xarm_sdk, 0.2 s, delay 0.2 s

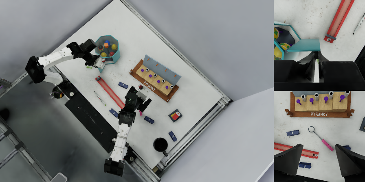R 294 -156 215, 72 16 -68, 15 -99 -7, 82. L 254 212 123, 17 -52 -84, -94 -35 2, 8. Camera 116 -321 1487, 15 16 -98, 72 -70 0
right.set_servo_cartesian([294.0, -155.5, 215.1, -174.0, -47.2, 4.3])
right.set_gripper_position(779)
left.set_servo_cartesian([253.6, 212.2, 123.2, 178.6, -33.3, -69.1])
left.set_gripper_position(79)

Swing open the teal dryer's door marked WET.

right.set_servo_cartesian([318.3, -200.5, 202.4, -174.4, -37.3, 5.8])
right.set_gripper_position(659)
left.set_servo_cartesian([253.7, 212.3, 122.1, 178.1, -33.6, -68.8])
left.set_gripper_position(245)
